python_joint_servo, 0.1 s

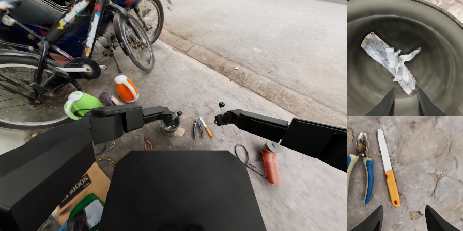R joints -34 45 75 -85 -69 -29 42, 507 -280 150, 25 4 -97, 19 -98 1, 50. L joints 44 -11 -92 47 49 -14 -47, 527 62 69, 4 -9 -100, -90 -43 0, 26. Torso joints 329. Base. Camera 217 24 752, 49 1 -87, 0 -100 -1
right.servo_j([-0.587, 0.786, 1.311, -1.479, -1.200, -0.509, 0.734])
right.gripper.move(0.050)
left.servo_j([0.769, -0.197, -1.601, 0.829, 0.857, -0.240, -0.817])
left.gripper.move(0.026)
torso.move(0.329)
base.move(0.000, 0.000, 0.000)

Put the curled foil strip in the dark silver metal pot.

left.servo_j([0.806, -0.290, -1.565, 1.027, 0.887, -0.171, -0.918])
left.gripper.move(0.029)
